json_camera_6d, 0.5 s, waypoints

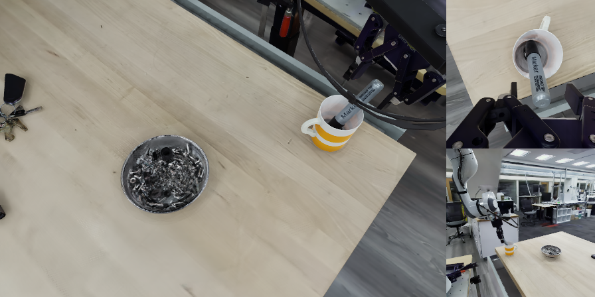R 238 -95 536, -22 52 82, -47 -80 38, 64. Camera 548, -1 -46 -89
{"arm": {"position": [0.238, -0.095, 0.536], "rotation": [-0.854, 0.303, -0.423, -0.471, -0.797, 0.379], "gripper": 0.064}}

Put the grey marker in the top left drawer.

{"arm": {"position": [0.237, -0.090, 0.538], "rotation": [-0.853, 0.290, -0.434, -0.471, -0.786, 0.401], "gripper": 0.065}}
